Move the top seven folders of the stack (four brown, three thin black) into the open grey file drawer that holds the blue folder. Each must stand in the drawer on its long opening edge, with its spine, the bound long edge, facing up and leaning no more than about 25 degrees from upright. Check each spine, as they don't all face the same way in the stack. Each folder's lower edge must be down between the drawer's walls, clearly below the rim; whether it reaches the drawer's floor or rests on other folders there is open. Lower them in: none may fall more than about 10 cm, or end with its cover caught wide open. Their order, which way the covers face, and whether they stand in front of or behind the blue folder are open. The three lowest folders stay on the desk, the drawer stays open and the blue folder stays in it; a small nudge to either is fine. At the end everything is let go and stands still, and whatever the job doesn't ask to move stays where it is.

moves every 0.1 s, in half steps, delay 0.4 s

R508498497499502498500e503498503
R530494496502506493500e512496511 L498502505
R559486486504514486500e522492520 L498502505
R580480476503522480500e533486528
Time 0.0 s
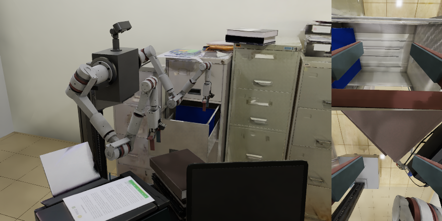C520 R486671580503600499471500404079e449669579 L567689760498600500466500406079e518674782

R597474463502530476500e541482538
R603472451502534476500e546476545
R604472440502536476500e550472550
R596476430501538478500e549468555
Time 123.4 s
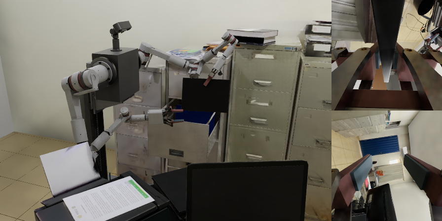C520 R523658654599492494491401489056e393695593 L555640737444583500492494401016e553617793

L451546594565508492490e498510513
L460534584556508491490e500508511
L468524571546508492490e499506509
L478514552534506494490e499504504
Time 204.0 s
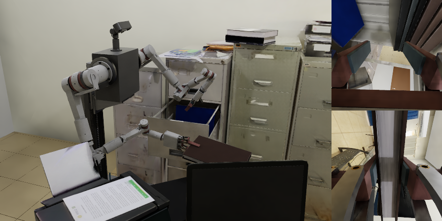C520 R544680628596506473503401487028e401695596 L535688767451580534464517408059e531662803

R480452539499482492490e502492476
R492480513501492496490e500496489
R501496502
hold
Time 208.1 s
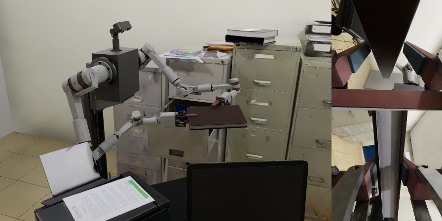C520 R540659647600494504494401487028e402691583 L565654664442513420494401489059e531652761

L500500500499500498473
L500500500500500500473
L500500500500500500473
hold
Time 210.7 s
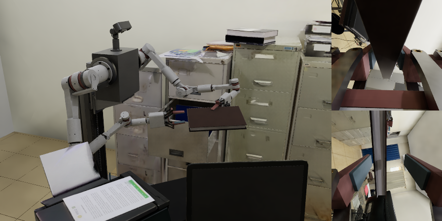C520 R523658649599491508492401488057e386691582 L565657666442515420494401486028e531653762

hold
hold
L504488511504504499490e511486502
L510460541515510495490e532460512
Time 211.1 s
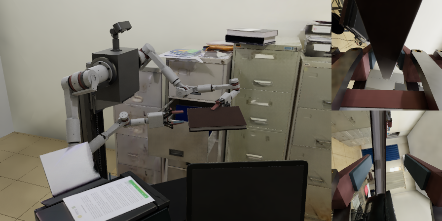C520 R523657649599491508492401487057e385691582 L565657666442515420494401486028e532651762

L518424581529512487490e551432524
L526396616543514483490e564406537
L531382640550510480490e567384544
L532382650552502479490e557382548
L529388647550496480490e545386548
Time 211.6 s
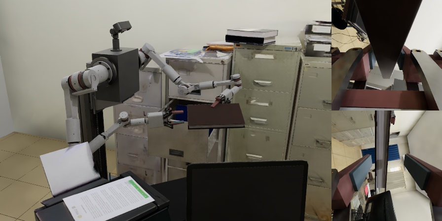C520 R523657649599491508492401487057e385691582 L566649675437526427490404474028e538643765

L521408620543492483490e531406540
L512440576526492489490e518440526
L507478527509496495490e506480511
L504498505
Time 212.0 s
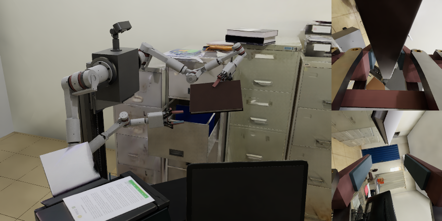C520 R523658649599491508492401487057e385691582 L572625706440559446478423440028e548623773

hold
hold
hold
L497504503503498501490e501502502
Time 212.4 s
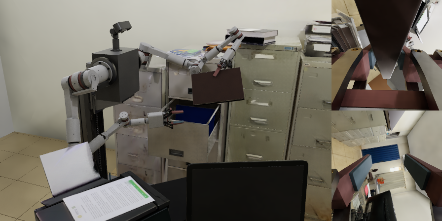C520 R523658649599491508492401487057e385691581 L573617716445568451475431432028e551613777

L486512509511498502490e500506506
L475524519522500503490e501510515
L462538530531500504490e501516521
L446550540541500502490e501524527
L435562549549502502490e501526532
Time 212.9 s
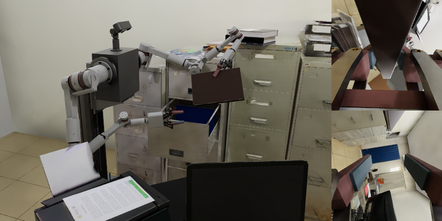C520 R523658649599491508492401487057e385691581 L571619717445570455476435428028e551615779

L428568560554502502490e499528534
L419574571560504502490e498532535
L416576581561506499490e498530535
L416572587563508497490e496530536
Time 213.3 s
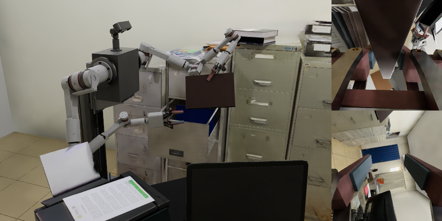C520 R523658649599491508492401487057e385691581 L558630726443579480476460411028e551619784

L422562591561508498490e494528532
L427554592556510497490e494526530
L440544583549510493490e494522525
L451532572540510494490e495520521
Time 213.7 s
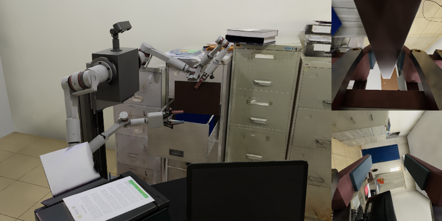C520 R523658649599491508492401487057e385691581 L542643740443581513472496404028e551624790

L465520557530506496490e495514517
L480512535520504495490e497508510
L495506515509500497490e499504503
hold
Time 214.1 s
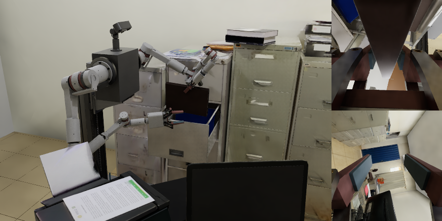C520 R523658649599491508492401487057e385691581 L528652759448571547464532412028e550629795

hold
hold
hold
hold
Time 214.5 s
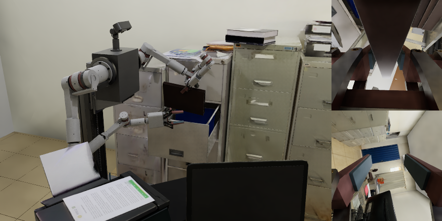C520 R523658649599491508492401487057e385691581 L526653761449569552462536415028e550630797

hold
hold
hold
L502506499e498504501
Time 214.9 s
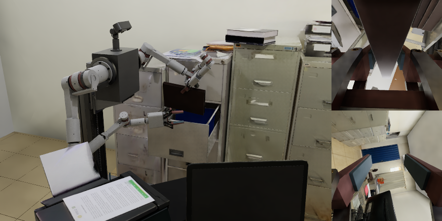C520 R523658649599491508492401487057e385691581 L526653762449569552463537415028e549631797

L506522498497498499490e494518502
L509544497494498500490e487536507
L515564499490498501490e478552510
L516582503490498501490e471566513
L515594507492496501490e463574515
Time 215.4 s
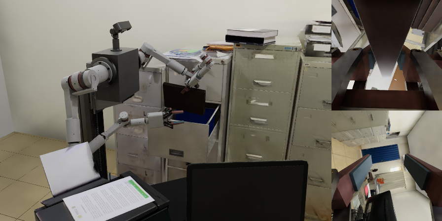C520 R523658649599491508492401487057e385691581 L527655762450570551465537414028e548633797

L514602514494496500490e455580518
L511606524494496500490e450580520
L508608533496496499490e443580525
L502604542499496498490e438576524
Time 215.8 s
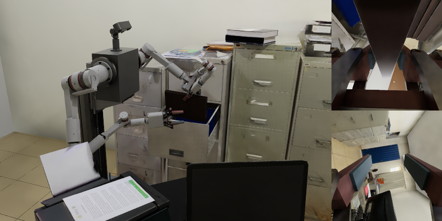C520 R523658649599491508492401487057e385691581 L531672762449573545466531411028e543645800

L496596548e438570524
L491588552503498501490e438562524
L489574553504498501490e444552522
L489558546504498501490e454540519
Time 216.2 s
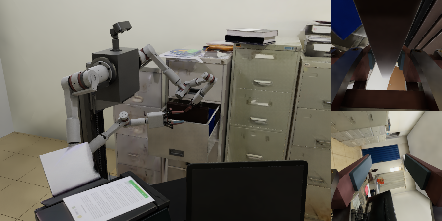C520 R523658649599491508492401487057e385691581 L534694769449576541469529409028e532661804

L487542536504500501490e465528515
L493522522e479516507
L497508510e492506503
hold
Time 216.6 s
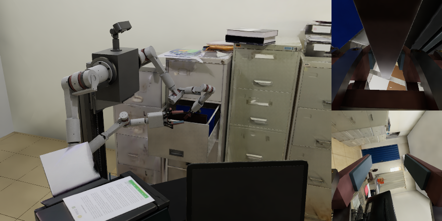C520 R523658649599491508492401487057e385691581 L532710779449575542470531410028e521671808

hold
hold
hold
L504518488492502501490e497502499
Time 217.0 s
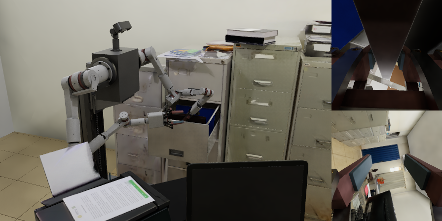C520 R523658649599491508492401487057e385691581 L531713782449574543470532410028e517674810

L513554466475506502490e490508501
L515560465473506501490e489508504
L507530485487502500490e492504503
L501506497
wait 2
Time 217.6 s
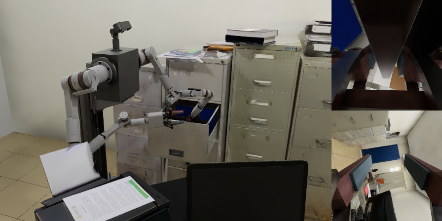C520 R523658649599491508492401487057e385691581 L534721777450579535465519408028e517675810

hold
L500500500500500500514
L500500500500500500511
L500500500500500500509
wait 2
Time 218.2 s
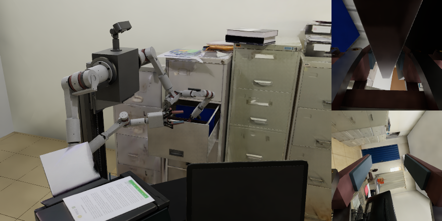C520 R523658649599491508492401487057e385691581 L534721777450579534466518408028e516675810

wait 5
L502480493e508494497
L508430480496500501500e530478489
L515378476494502502500e551458482
L519354481494504502500e562446478
L520364491496508499500e556446478
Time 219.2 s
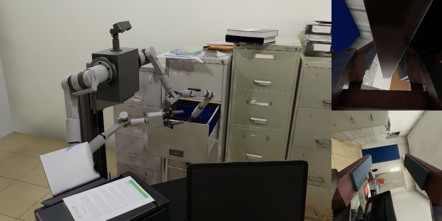C520 R523658649599491508492401487057e385691581 L534718776449579534467519407036e520672809

L516410498497508497500e537462485
L508464499e515484495
L502494499
hold
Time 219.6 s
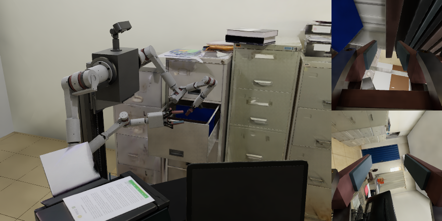C520 R523658649599491508492401487057e385691581 L537690773450580533465516408036e527666806

hold
hold
hold
hold
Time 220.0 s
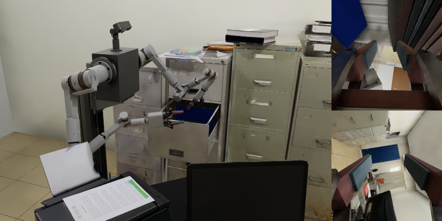C520 R523658649599491508492401487057e385691581 L538688773451580534464516408036e530663805

hold
hold
hold
hold
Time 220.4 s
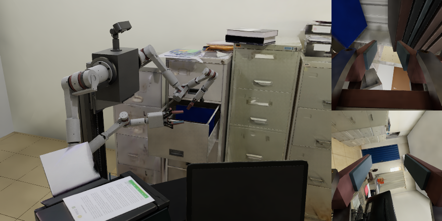C520 R523658649599491508492401487057e385691581 L538688773451580534464516408036e530663805

hold
hold
hold
hold
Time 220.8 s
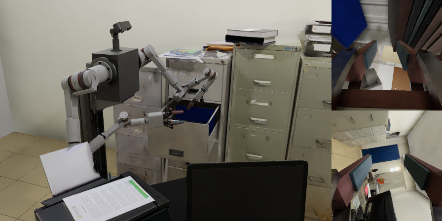C520 R523658649599491508492401487057e385691581 L538688773451580534464516408036e530663805

done
